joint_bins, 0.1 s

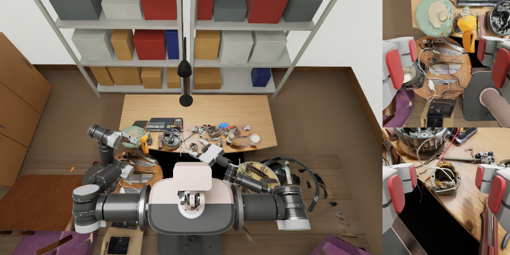R joints -93 88 -152 78 -30 -32 -145, 483 -41 80, 56 50 -66, 69 -73 4, 106. L joints -125 -97 112 -127 -2 146 -24, 422 406 311, 30 -1 -96, -4 -100 0, 106. Camera -88 9 1494, 46 -1 -89, 0 -100 1

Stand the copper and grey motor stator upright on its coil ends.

128 124 126 136 130 123 128 254 128 128 128 128 128 128 128 254
